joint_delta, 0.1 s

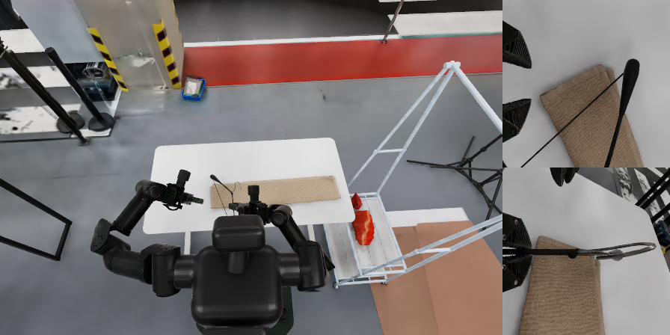R joints -7 -19 27 -117 -75 54 -34, 398 59 120, 46 61 -64, 32 -79 -52, 5. L joints -34 61 -34 -107 103 69 28, 423 234 130, 28 -32 -90, -36 -91 21, 38. Camera -141 -40 1411, 51 -1 -86, -2 -100 0

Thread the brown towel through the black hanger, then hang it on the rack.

R474512526572521481588495 L500500500500500500500499
